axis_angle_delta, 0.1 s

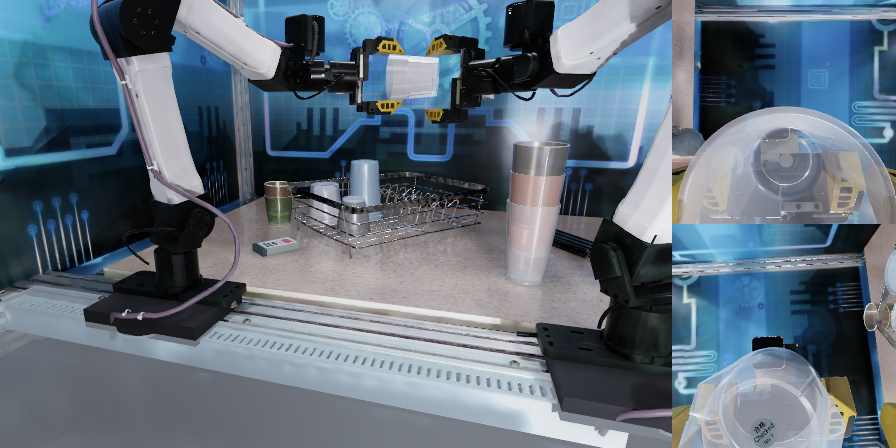R 333 -31 338, 53 85 -4, -4 -2 -100, 92. L 339 31 348, 44 -90 -1, 1 -1 100, 81. Camera -508 -101 294, 92 28 -27, 29 -96 0

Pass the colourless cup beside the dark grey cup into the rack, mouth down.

right position: 0.6 0.7 1.0; rotation: 0.28 -0.93 -0.25 1.9; gripper: 9.3
left gripper: 4.0
